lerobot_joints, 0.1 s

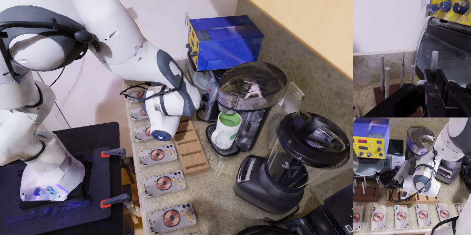R joints -23 21 29 -141 114 114 7, 514 269 158, 41 91 -9, 91 -41 9, 8. Camera 324 -455 749, 15 65 -75, 97 -23 0
{"j1.pos": -22.8, "j2.pos": 21.4, "j3.pos": 29.0, "j4.pos": -141.2, "j5.pos": 114.0, "j6.pos": 114.5, "j7.pos": 6.9, "grip.pos": 10}

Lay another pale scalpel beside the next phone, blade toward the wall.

{"j1.pos": -22.4, "j2.pos": 4.3, "j3.pos": 29.4, "j4.pos": -146.8, "j5.pos": 105.8, "j6.pos": 125.3, "j7.pos": 7.1, "grip.pos": 0}
